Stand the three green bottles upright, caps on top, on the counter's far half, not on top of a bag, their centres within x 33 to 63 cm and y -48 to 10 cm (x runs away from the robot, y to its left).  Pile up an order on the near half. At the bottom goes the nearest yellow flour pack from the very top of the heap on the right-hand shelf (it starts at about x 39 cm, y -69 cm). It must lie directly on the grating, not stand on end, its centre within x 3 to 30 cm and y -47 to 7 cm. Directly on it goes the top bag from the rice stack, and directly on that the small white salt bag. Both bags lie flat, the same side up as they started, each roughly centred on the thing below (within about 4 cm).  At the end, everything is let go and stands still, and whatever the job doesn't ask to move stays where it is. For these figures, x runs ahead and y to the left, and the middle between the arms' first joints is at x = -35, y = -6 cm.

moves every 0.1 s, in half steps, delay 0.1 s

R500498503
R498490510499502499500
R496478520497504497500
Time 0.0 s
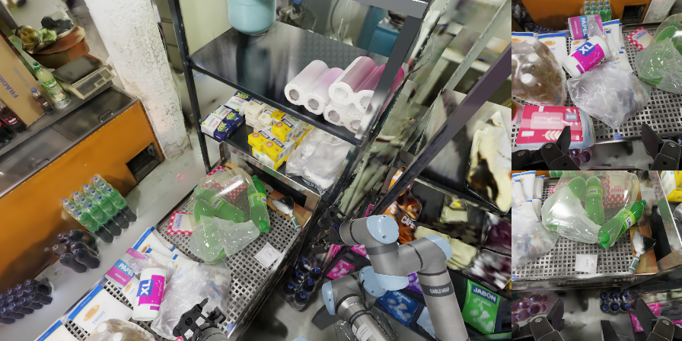C554 R556736350463588530566503575088 L455734278463587532566501575088

R493462537496506496500
R487448553495508494500
R480436573492510494500
R470428594490512493500
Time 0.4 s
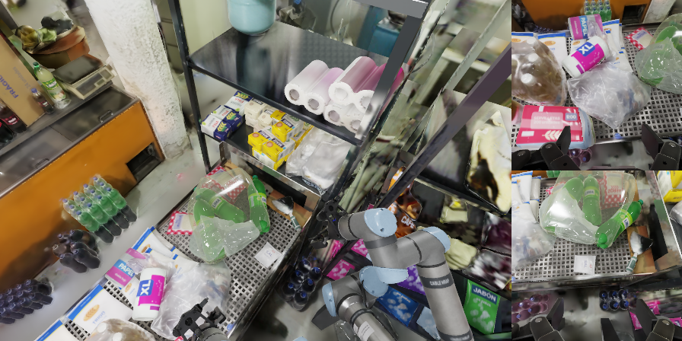C554 R555733353465589529567503574088 L455734278463587532566501575088

R456422614490516490500
R441422634489518488500
R422426654489520485500
R400436672491520484500
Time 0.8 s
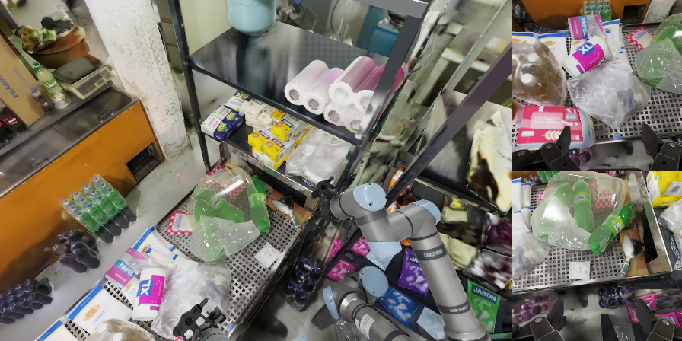C554 R550724366470592527572503570088 L455734278463587532566501575088

R377450685492522483500
R351470695494522481500
R325492700496524481500
R358502653498518486500
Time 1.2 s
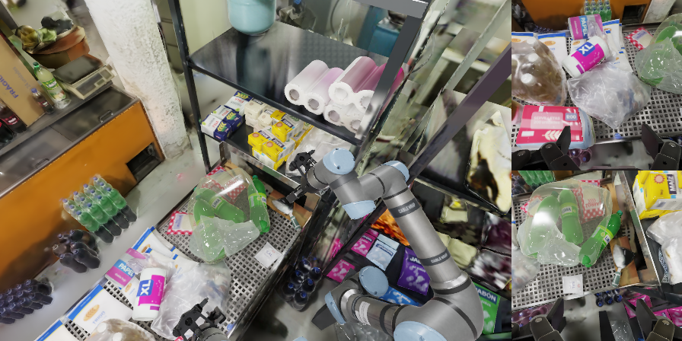C554 R537717388479594525578501563088 L455734278463587532566501575088

R339524652501518486500
R319546649501520486500
R286572655503522483500
R324564619502518487500
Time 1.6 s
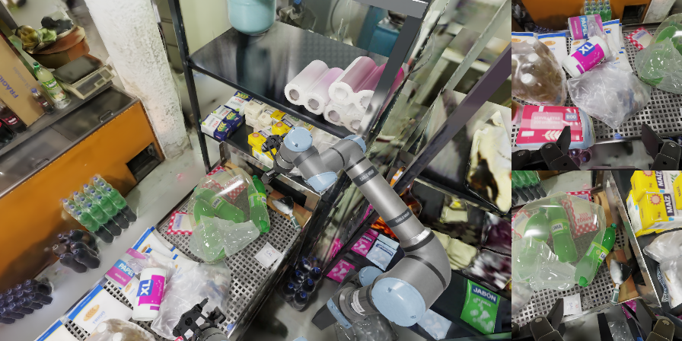C554 R520718405486596526582497557088 L455734278463587532566501575088

R306588614505518487500
R291612604508518488500
R331594580507514490500
R310620575509514489500
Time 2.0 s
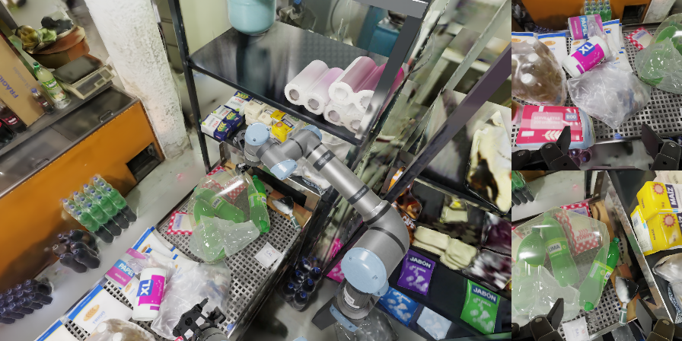C554 R494729422495596528586490549088 L455734278463587532566501575088

R297644563510516490500
R336618546509512492500
R322642537509514492500
R316660526512514492500
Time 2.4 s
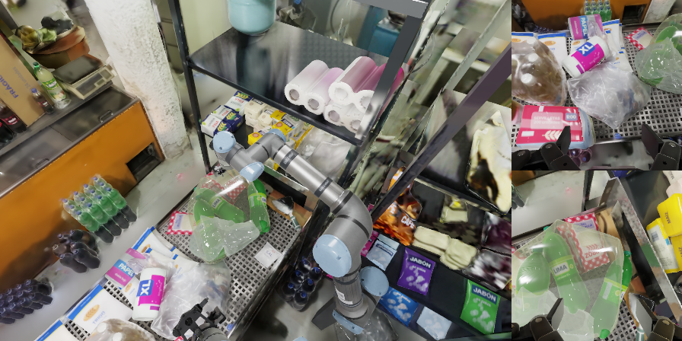C554 R472744430501595532589485544088 L455734278463587532566501575088

R304682515514514492500
R347648508512510495500
R350656497512510495500
R360658488512510495500
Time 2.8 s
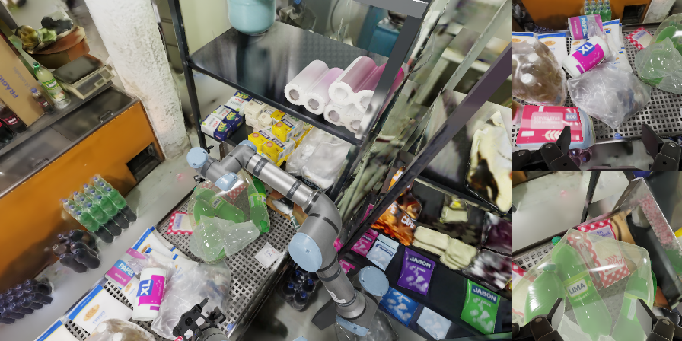C554 R450763433506593536590480538088 L455734278463587532566501575088

R364664479513510496500
R372662474513510496500
R389646472511508498500
R412622473509506497500
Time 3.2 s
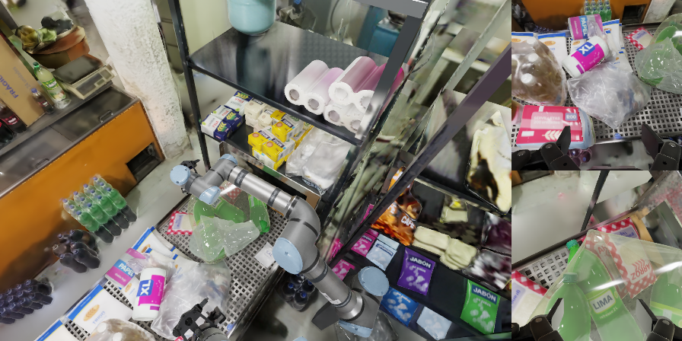C554 R434782431509591540591476533088 L455734278463587532566501575088

R437590479507504499500
R459558486
R478534491
R487518495
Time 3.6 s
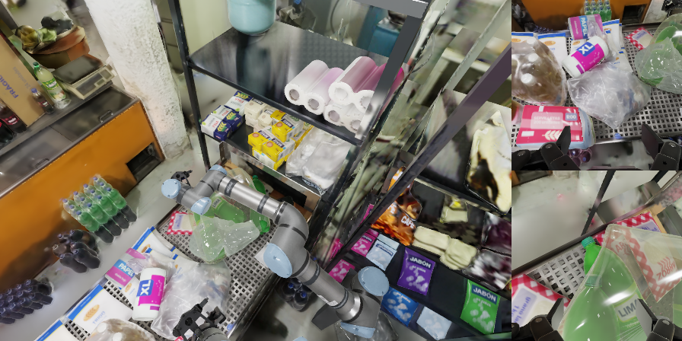C554 R426794428511590543592475531088 L455734278463587532566501575088

R493508498
R497504500
hold
hold
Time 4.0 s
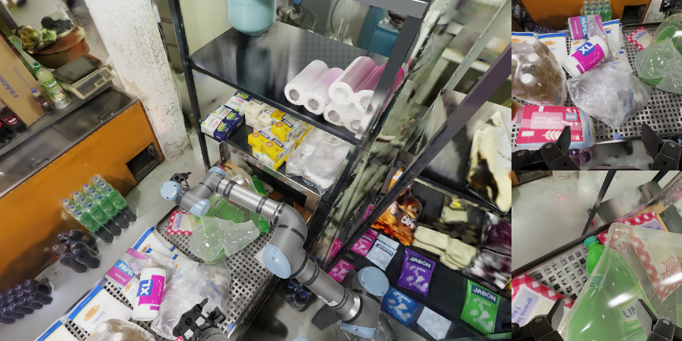C554 R425795428511590543592475530088 L455734278463587532566501575088

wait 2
R500506503500502497495
R500512506500502497495
R501522510500502494478
R499530514500502492478
R499536517500504489481
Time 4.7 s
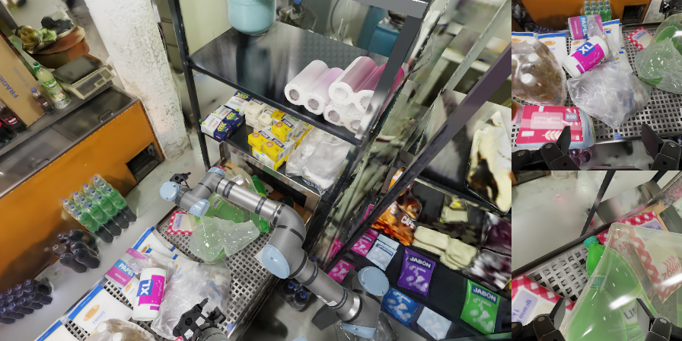C554 R424797428512589543592473530084 L455734278463587532566501575088

R501532516500504489483
R502532517500504492473
R502530517500502492481
R502530517500502492481
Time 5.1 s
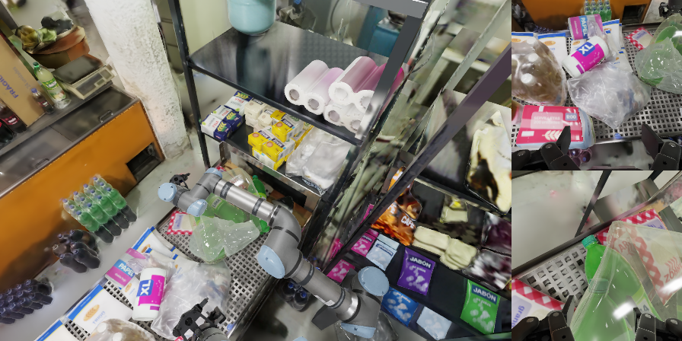C554 R424801430516589543591469528066 L455734278463587532566501575088

R502530517500502492481
R502528517500502492491
R504522513
R504520513
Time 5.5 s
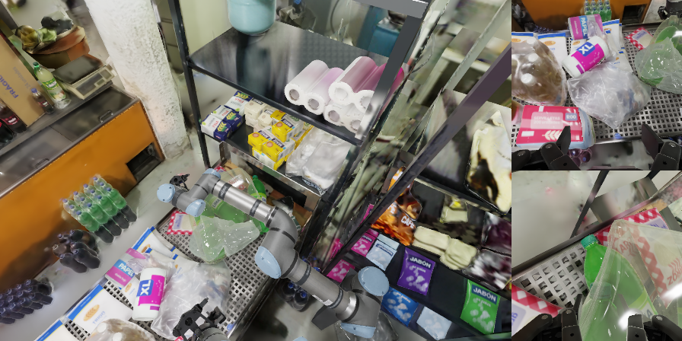C554 R424805432520588543590466528046 L455734278463587532566501575088

R505518512
R505518512
R505516512
R504518510
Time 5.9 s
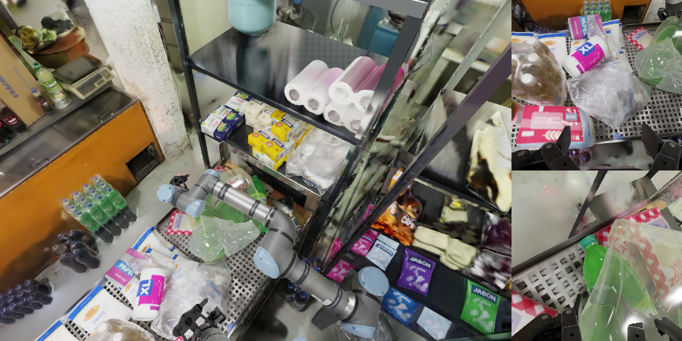C554 R425807433521588544590465527046 L455734278463587532566501575088

R504516510
R505514509
R504512507
R504510507
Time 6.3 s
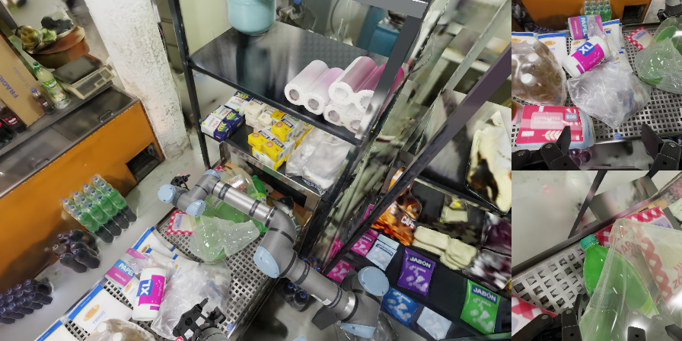C554 R425809434521588544590465527046 L455734278463587532566501575088

R504506507
R504506507
R505506506
R505506506
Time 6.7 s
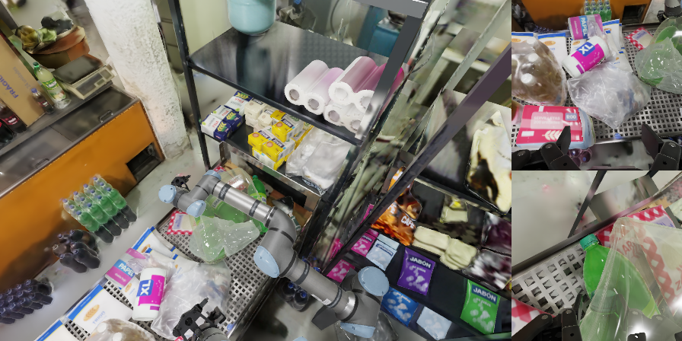C554 R425810435521588543590465527046 L455734278463587532566501575088

R505504506
R504500507
R503500506
R503500506
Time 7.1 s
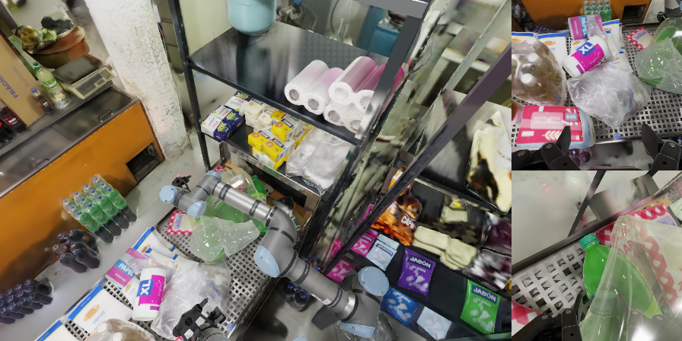C554 R425812435521588543590465527046 L455734278463587532566501575088

R503500506
R503502506
R505502506
R505504506
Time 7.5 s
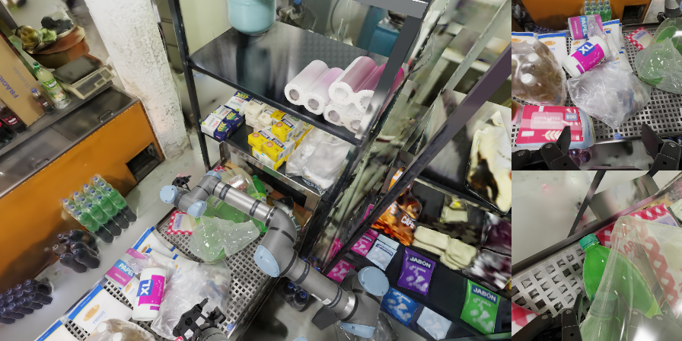C554 R425812436521588543590465527046 L455734278463587532566501575088

R504502504
R504498504
R503496503
R503494503500502500460
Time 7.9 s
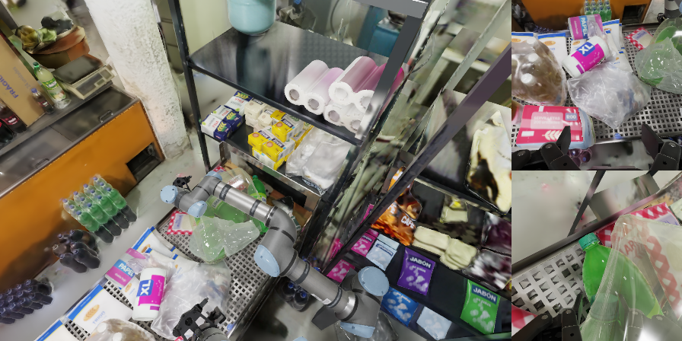C554 R426813436521588543590465527046 L455734278463587532566501575088

R503494503500502500460
R503494503500502500460
R500496503
R501502501500500500464
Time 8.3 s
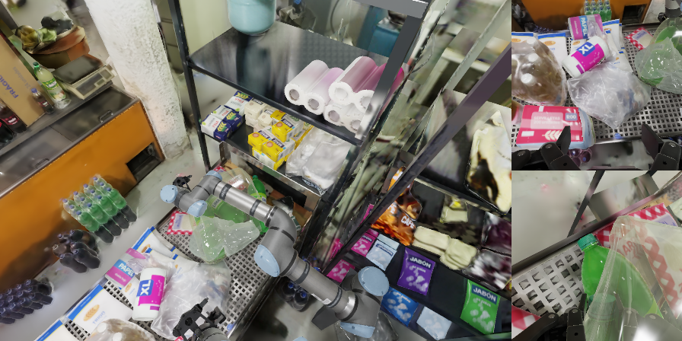C554 R426813436521588543590465527033 L455734278463587532566501575088

R500502500500500500470
R500502500500500500470
R500502500500500500470
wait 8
R500492500501498501490
R500486500503496503490
R500464497510494507490
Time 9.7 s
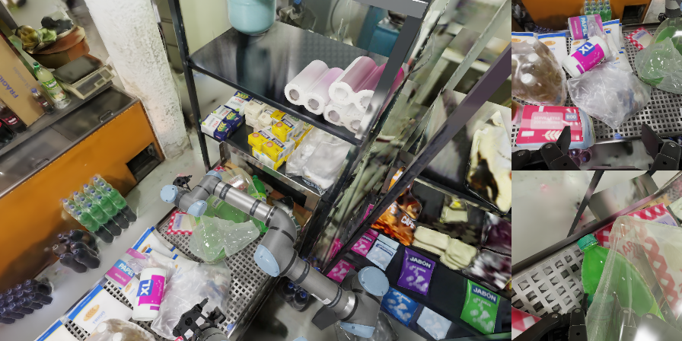C554 R426813436521587543590465526031 L455734278463587532566501575088

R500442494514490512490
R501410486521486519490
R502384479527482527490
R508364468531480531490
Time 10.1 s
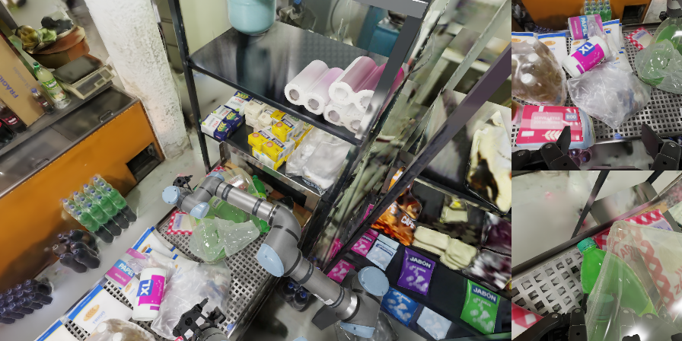C554 R426810436518587547590467528031 L455734278463587532566501575088

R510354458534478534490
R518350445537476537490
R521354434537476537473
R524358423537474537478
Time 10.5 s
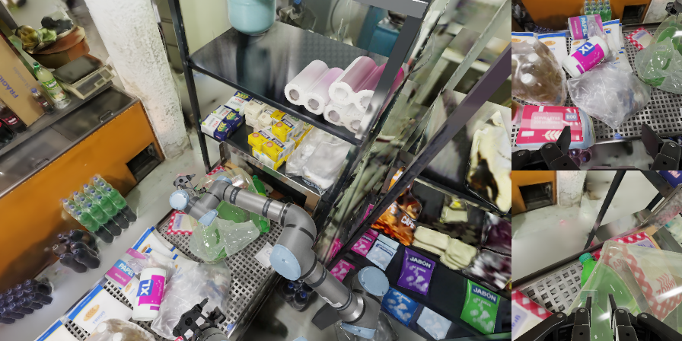C554 R427792432500580560591476532020 L455734278463587532566501575088

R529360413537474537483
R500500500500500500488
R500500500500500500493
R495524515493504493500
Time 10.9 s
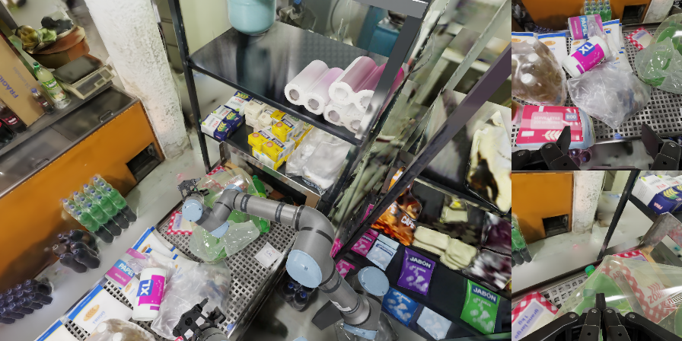C554 R429779424485571569591483538002 L455734278463587532566501575088

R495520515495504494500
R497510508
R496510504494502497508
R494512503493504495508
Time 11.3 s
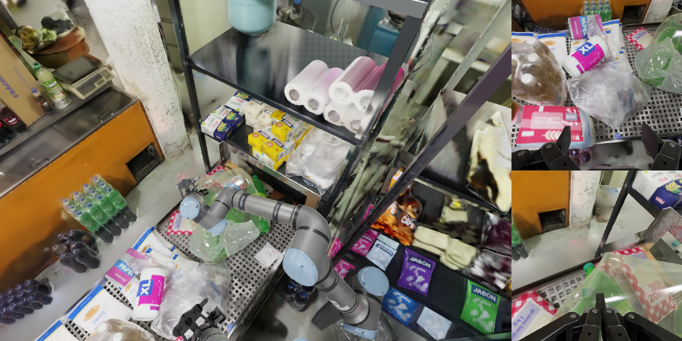C554 R429782426488573567591481537000 L455734278463587532566501575088

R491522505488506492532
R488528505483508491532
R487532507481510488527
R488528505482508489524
